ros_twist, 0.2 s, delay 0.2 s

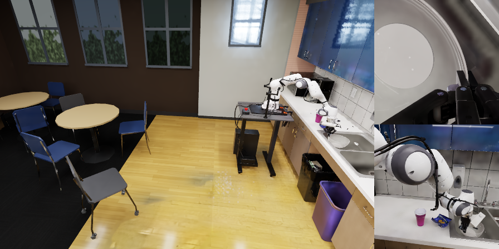R 501 -551 -7, 9 -12 -99, -74 66 -15, 3. Camera -818 -2785 1165, -12 88 -45, 99 13 0

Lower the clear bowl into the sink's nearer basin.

twist: {linear: {x: 0.001, y: -0.002, z: -0.060}, angular: {x: -0.01, y: -0.03, z: 0.00}}
gripper: {position: 0.000}
